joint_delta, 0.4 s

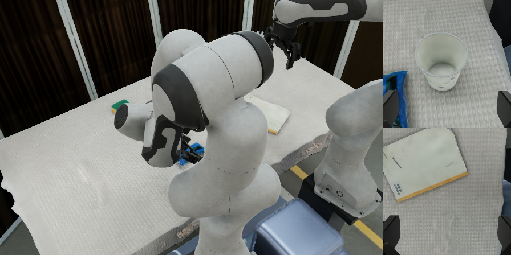R joints -1 -40 1 -153 1 113 45, 334 -248 314, -1 0 -100, -100 0 1, 85. L joints -27 -13 26 -165 -54 133 97, 300 121 132, -9 -67 -74, -99 13 0, 85. Camera -395 619 1081, 58 -41 -70, -57 -82 0

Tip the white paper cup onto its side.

L486598518541411433612500
